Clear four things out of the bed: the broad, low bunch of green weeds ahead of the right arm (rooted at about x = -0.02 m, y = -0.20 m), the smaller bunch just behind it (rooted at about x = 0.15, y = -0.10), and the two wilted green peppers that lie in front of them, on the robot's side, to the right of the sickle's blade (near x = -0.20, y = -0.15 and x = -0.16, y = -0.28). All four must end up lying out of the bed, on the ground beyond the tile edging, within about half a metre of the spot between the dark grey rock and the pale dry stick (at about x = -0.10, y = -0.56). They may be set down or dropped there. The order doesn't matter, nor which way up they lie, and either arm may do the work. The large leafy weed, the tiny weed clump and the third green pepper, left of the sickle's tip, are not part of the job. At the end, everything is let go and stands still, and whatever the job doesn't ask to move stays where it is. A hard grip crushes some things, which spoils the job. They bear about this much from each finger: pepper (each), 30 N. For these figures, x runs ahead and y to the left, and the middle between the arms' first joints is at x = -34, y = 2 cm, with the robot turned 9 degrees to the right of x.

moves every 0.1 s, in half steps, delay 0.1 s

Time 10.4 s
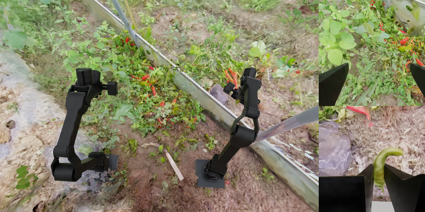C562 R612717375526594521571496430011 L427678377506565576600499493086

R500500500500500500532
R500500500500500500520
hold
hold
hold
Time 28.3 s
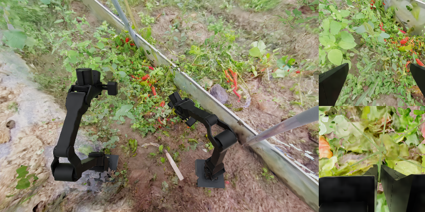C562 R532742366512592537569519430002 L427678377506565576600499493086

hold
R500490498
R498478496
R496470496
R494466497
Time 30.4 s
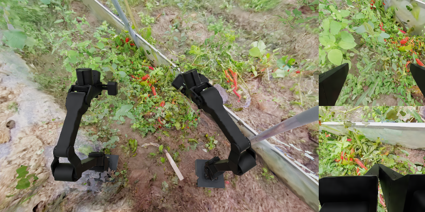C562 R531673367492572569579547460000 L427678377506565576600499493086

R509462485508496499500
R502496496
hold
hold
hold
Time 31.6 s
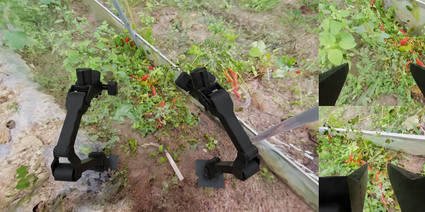C562 R533664364490567573580549466026 L427678377506565576600499493086

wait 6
R496508502498498496500
R489534507495494490500
R477570512491488485500
R471606515486480477500
R467632511484474473500
R468650501481470470500
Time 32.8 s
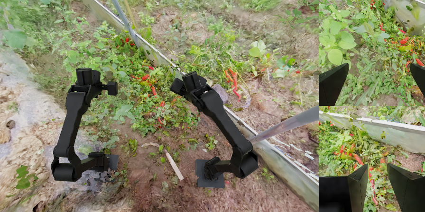C562 R529677366491572568587540470026 L427678377506565576600499493086

R475656488481468470500
R484654477481468472500
R491642469482470474500
R497620466484474477500
R501590468488480483500
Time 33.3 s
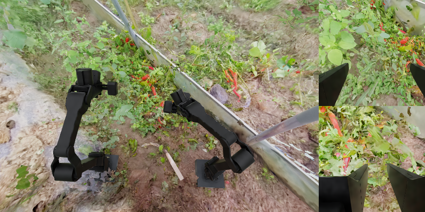C562 R524717360494585552599511493026 L427678377506565576600499493086

R504556480493488491500
R501522492498494496500
R500504498
hold
hold
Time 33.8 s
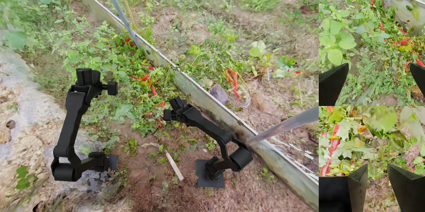C562 R525726356495588548600505500026 L427678377506565576600499493086

hold
R499512506
R495520512
R495526514
R495524512
R497524512
R497526512
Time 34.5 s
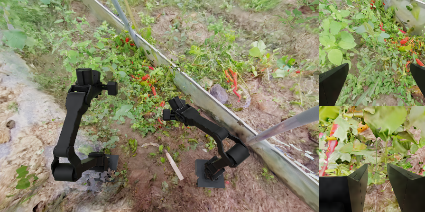C562 R524731359495588548600505500026 L427678377506565576600499493086

R499528514
R499524516
R499518510
R499512506
R500510504
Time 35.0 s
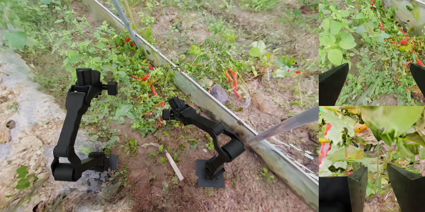C562 R523737362495588548600505500026 L427678377506565576600499493086

R500510504
R500510504
R500506502498500498474
R502502500498500498474
R500500500500500500489
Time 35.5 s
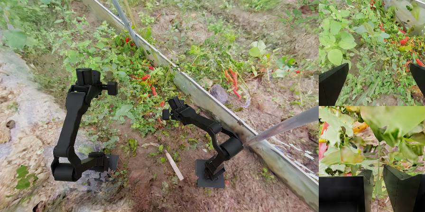C562 R523738363496588547600505500006 L427678377506565576600499493086

hold
hold
hold
R498488500
R496476498
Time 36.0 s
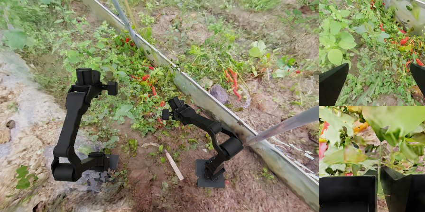C562 R523738363496588547600505500001 L427678377506565576600499493086

R496470496
R496470496
R494470497
R494468497
R496472496
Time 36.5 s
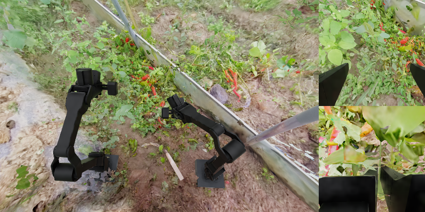C562 R522731362496588547600505501001 L427678377506565576600499493086

R498484498
R500496500
hold
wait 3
R501490506502502500500
R510462521504504502500
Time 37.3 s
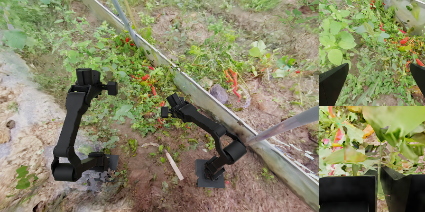C562 R522728362496588547600505500001 L427678377506565576600499493086

R524422542510510505500
R541386557517514509500
R555358559521516508500
R573340552525518508500
R583334535525518506500
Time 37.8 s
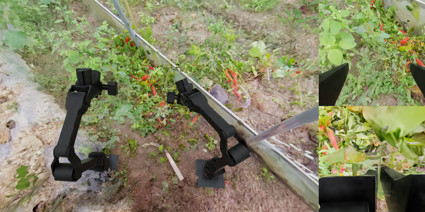C562 R531704374497581558599511491001 L427678377506565576600499493086

R592336516524520504500
R588350498522518502500
R577374487520514502500
R561404483516512501500
R537442485510508501500
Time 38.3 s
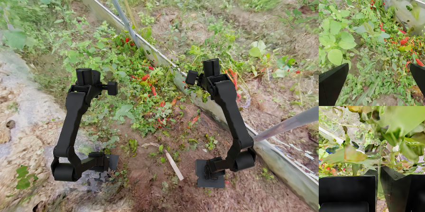C562 R551667377505568573596517479001 L427678377506565576600499493086

R516478495
R504498500
hold
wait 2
R509508507498502498500
R535530527498508496500
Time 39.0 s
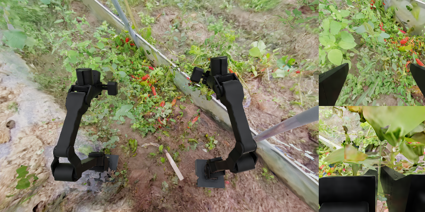C562 R555662376506566575596518477001 L427678377506565576600499493086

R575560552495518494500
R614590564493526493500
R650612559491532491500
R676630543489536491500
R690640515489536491500
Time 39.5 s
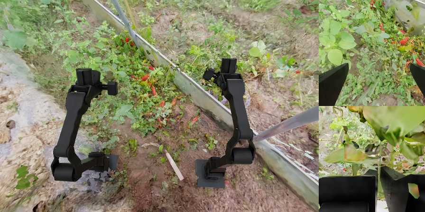C562 R581682388524569568590511457001 L427678377506565576600499493086

R689642485489536493500
R673632461490532495500
R644612447492528495500
R606584449494522497500
R563552464496514498500
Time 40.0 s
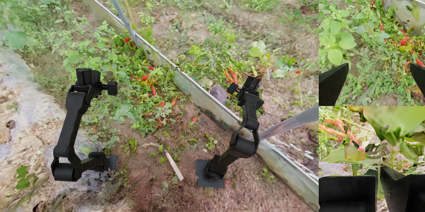C562 R621712381544572553576502435001 L427678377506565576600499493086

R523522486
R504502498
R500498500
hold
hold
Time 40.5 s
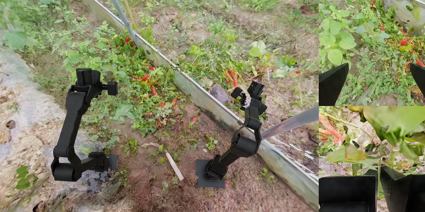C562 R628719377547573549572500430001 L427678377506565576600499493086

hold
R500500500500500500540
R500500500500500500540
R500500500500500500540
R500498502500500500519
hold
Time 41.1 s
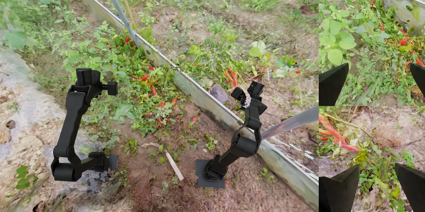C562 R628719377547573549572500430049 L427678377506565576600499493086

hold
hold
hold
R500504498
hold
hold
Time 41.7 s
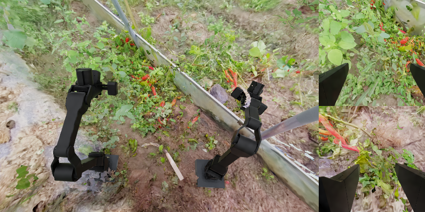C562 R628719377547573549572500430049 L427678377506565576600499493086

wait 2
R493496507500498498500
R472484527498490498500
R438466552498478496500
R402450573499466494500
R369436584499458492500
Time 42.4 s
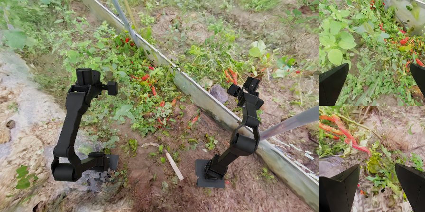C562 R620714384544573553579498438049 L427678377506565576600499493086

R339424582499452490500
R312418573499448490500
R294414554499444490500
R284412531499444490500
R284414507501444488500
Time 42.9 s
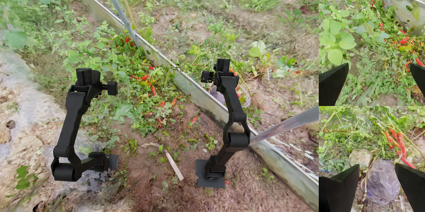C562 R575695402522570568597491478049 L427678377506565576600499493086

R292418484503446490500
R310424464503450490500
R339432454503456492500
R371446451501464494500
R408462458501472494500
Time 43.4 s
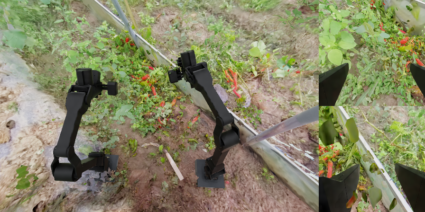C562 R531677397498568573597483518049 L427678377506565576600499493086

R445478473502484496500
R479490490
R496498498
hold
hold
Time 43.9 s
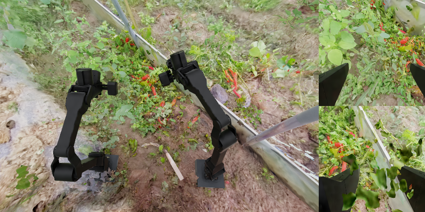C562 R518672392490567573593480531049 L427678377506565576600499493086

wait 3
R497516508496500498500
R484556527489498493500
R466612549483496485500
R457664562474494478500
R457696560470492475500
R464708547470492475500
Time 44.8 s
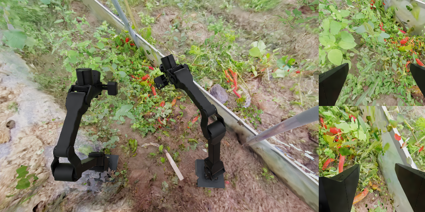C562 R511697401496578562590475537049 L427678377506565576600499493086

R475696532474492476500
R483660518478494480500
R491602507485496487500
R496538502494498497500
R498506500
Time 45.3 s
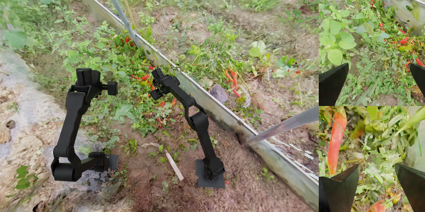C562 R507736406508588546583469547049 L427678377506565576600499493086

hold
hold
hold
hold
R501510508
R501522512
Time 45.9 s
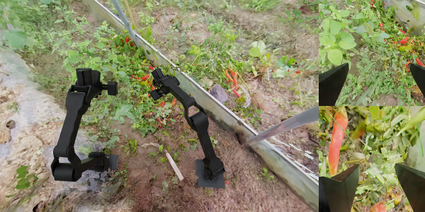C562 R507736406507588546583469547049 L427678377506565576600499493086

R501526516
R499518512502500500500
R501520512
R501522514
R501528516
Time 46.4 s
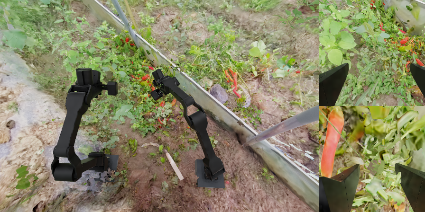C562 R508741409507588547583469547049 L427678377506565576600499493086

R501524516
R501518510
R501514506
R501510506
R501508506
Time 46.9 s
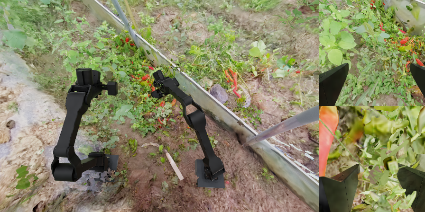C562 R508746411507588547583469547049 L427678377506565576600499493086

R500502504500500500492
R500500500500500500492
R498500500500500500485
R498502498500500500485
R500500500500500500485
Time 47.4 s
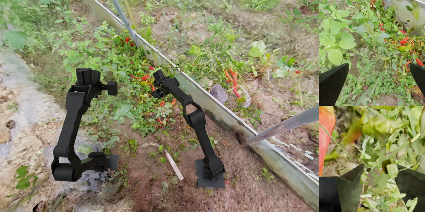C562 R508747412507588547583468546035 L427678377506565576600499493086

R500500500500500500485
R500502500500500500485
R500500500500500500485
R500500500500500500492
R500500500500500500492
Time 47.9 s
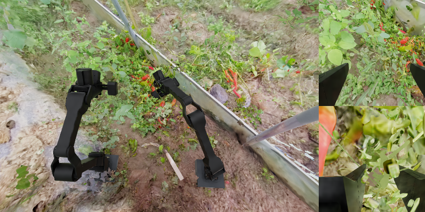C562 R508747412507588547583469546030 L427678377506565576600499493086

R498488498500498500492
R496476496
R494468497
R494462497
R496468496
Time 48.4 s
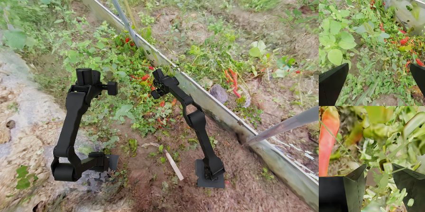C562 R507743411507588547582469547030 L427678377506565576600499493086

R496472496
R496472496
R498484498
R500494500
hold
